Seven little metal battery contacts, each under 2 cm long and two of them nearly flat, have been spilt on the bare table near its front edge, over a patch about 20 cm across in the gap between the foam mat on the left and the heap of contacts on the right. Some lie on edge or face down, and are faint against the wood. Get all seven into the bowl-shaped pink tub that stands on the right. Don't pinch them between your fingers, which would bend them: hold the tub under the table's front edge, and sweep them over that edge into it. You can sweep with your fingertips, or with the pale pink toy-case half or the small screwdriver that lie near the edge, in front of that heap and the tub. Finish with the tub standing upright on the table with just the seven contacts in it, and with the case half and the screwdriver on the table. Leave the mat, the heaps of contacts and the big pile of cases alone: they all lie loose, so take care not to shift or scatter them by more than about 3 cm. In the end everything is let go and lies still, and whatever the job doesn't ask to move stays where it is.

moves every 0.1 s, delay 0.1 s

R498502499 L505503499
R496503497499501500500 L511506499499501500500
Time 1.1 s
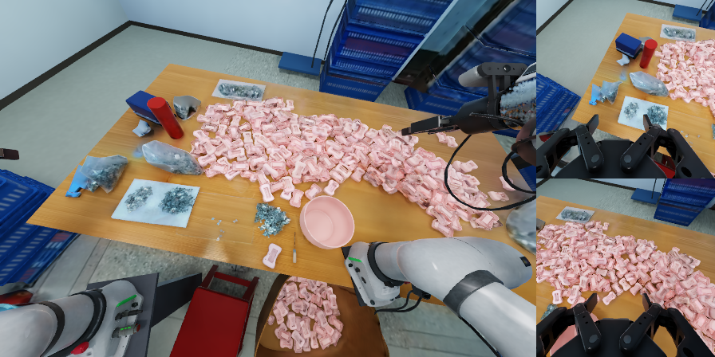C563 R617581338494588548599500513090e619538186 L356582302496589546599498513090e388537155

R489508494498503501500 L526513497498503500500
R482511490497506502500 L541519496497504500500
R472517484495509503500 L562528494496506500500
R464521479494510503500 L576535491495507500500
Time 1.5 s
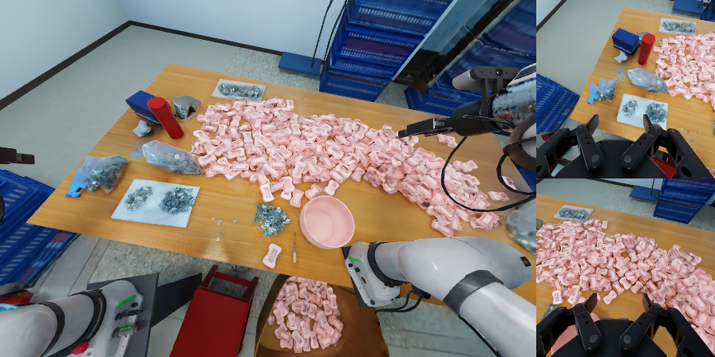C563 R615583337495589546599501510090e619538186 L362587302495590543599500510090e388537155

R457526473493512504500 L584539488495508500500
R452530469493514504500 L587540485495508500500
R450532465493516505500 L586540484496508500500
R450532463493516505500 L585540485496508499500
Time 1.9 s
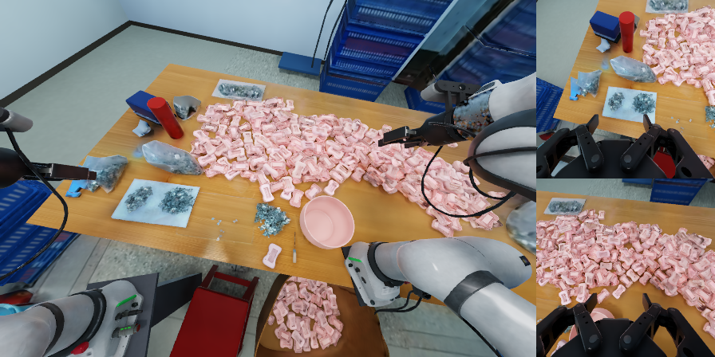C563 R603592332497592538600504498090e617538186 L386599299497593536600503501090e383537155

R451532462493517505500 L584540486496508499500
R452532463493517505500 L585541486494508499500
R452532463493517505470 L586542485493508499500
R452532464493517505470 L588542483492508500500
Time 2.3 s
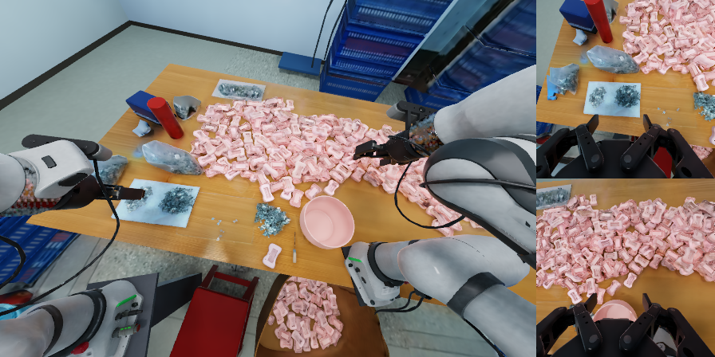C563 R587603323499595530598507481089e617539185 L410611293499595532600504492090e377535157

R452533465492517505472 L590542480491508499482
R452534466491517505489 L592539477490508499482
R451536468490516505500 L593537474490508499484
R450538469489516505500e491482515 L594536471489508499500
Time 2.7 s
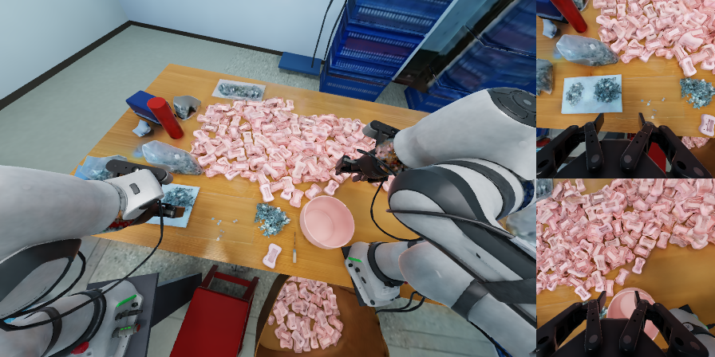C563 R572613313498597524593510465060e617539185 L434623285499596527598506483072e377525169

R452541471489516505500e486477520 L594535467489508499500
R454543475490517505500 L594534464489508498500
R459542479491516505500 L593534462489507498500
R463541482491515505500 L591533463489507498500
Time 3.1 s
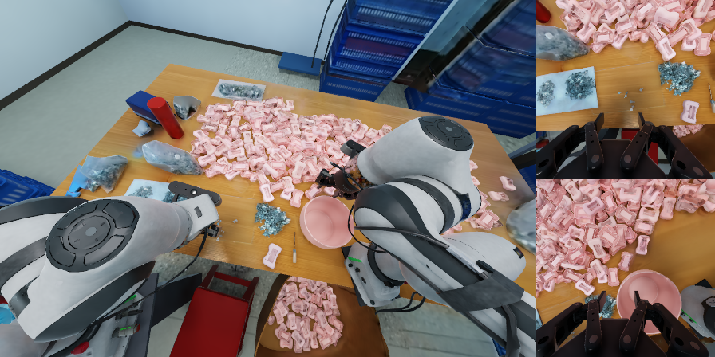C563 R560626304497599514586510449060e614534189 L459633274500598519596506473072e385516185

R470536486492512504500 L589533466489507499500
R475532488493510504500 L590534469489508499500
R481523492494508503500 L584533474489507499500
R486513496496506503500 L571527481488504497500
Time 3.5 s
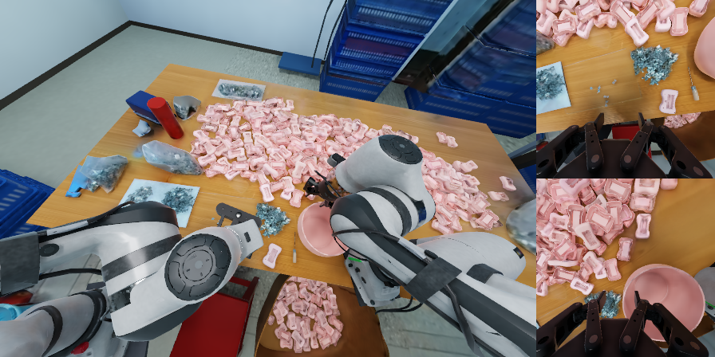C563 R553637300495600508579508440060e611528197 L482643263497599516593508464072e396512207

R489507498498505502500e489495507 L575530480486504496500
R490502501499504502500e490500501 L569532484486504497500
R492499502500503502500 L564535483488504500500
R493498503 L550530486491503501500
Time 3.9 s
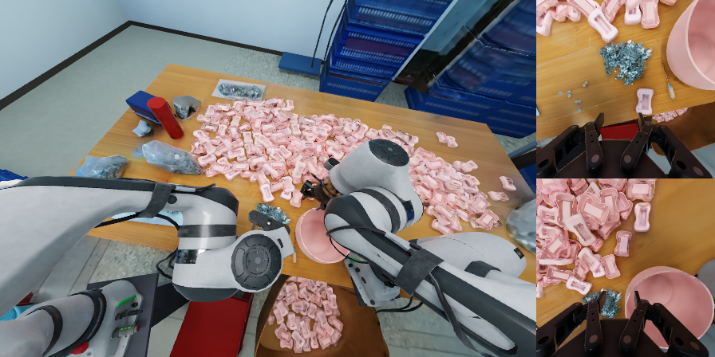C563 R551641298495600505578507437060e609525200 L502650258502600506591501458072e403517240

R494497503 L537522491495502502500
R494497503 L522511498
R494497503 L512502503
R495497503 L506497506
